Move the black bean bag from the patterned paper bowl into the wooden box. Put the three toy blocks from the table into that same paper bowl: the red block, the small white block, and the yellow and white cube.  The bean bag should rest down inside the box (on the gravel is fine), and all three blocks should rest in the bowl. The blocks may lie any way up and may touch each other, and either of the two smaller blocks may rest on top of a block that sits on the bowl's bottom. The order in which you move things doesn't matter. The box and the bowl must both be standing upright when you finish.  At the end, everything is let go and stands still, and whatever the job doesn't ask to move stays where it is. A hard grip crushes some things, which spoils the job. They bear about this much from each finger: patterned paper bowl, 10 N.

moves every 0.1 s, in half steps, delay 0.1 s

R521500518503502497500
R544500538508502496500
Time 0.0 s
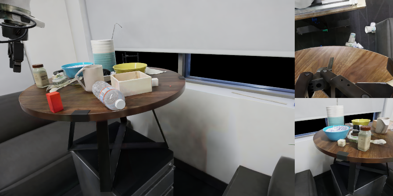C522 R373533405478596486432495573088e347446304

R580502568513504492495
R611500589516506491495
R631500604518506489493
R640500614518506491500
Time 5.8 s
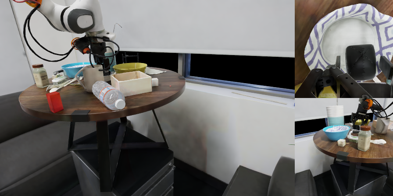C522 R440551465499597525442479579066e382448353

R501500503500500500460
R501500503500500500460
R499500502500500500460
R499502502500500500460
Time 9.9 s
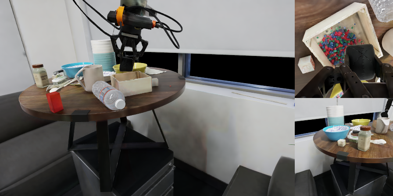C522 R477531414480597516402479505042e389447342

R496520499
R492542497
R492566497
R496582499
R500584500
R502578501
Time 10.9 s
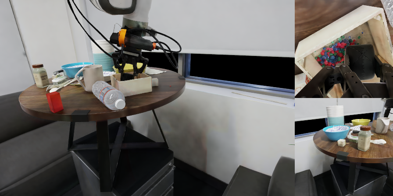C522 R476547414477596515403476505042e392449344

R501510498502502494490
R503508499502502494490
R502508501502502494490
R502508501502502494490
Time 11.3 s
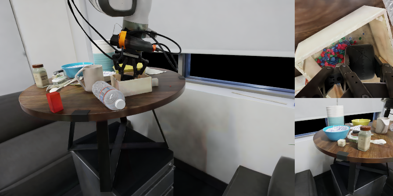C522 R476548414478596515403477505042e393449344

R498506499501502496516
R497502497501500498516
R495498496501500498516
R494498498501500498510
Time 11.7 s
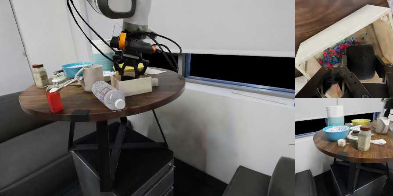C522 R477549414479597516403478506052e392449344

R494498498
R496498499
hold
hold
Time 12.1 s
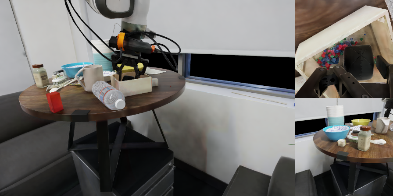C522 R476549414480597516402479506058e391448343

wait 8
R502474501
R502446501
R516414508496518501500
R526390511491538501500
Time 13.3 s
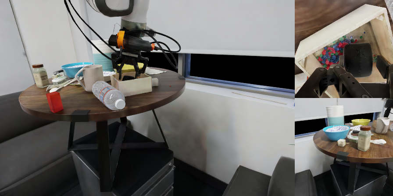C522 R477547414481597517402479506058e391448343

R539408516485560501500
R551436518481572500500
R557472520478580501500
R560496523476582502500
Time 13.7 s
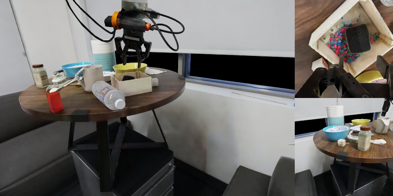C522 R482533417488598518408482534058e390448343

R569510528476584502500
R576516531477586500500
R580518532477586500495
R582518532477588498495
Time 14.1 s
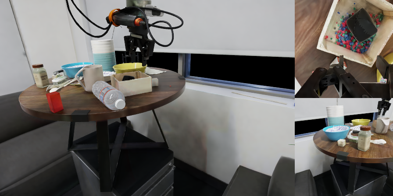C522 R489533420493599514426486566058e393450346

R580528532477586498494
R578540531477586498500
R562560522479568499500
R548574514480550502500
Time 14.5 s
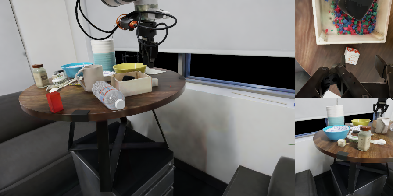C522 R499537426500600508464493593053e400456354

R532558505485532501500
R525532500489518501500
R520510498492512499500
R516496497494508498500
